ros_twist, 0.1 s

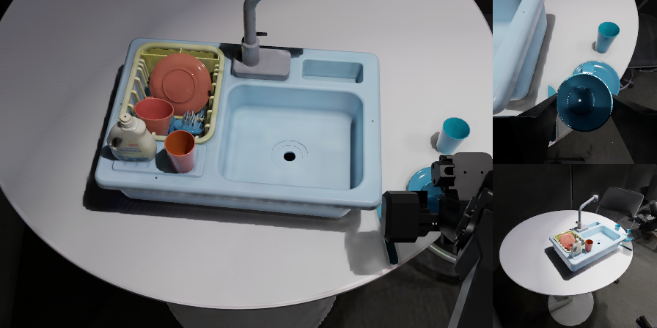R 507 -220 78, 64 7 -77, 5 -100 -4, 54. Camera 143 17 799, 50 3 -86, 4 -100 -1

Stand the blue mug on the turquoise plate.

twist: {linear: {x: 0.051, y: -0.042, z: -0.063}, angular: {x: 0.02, y: 0.18, z: 0.04}}
gripper: {position: 0.049}
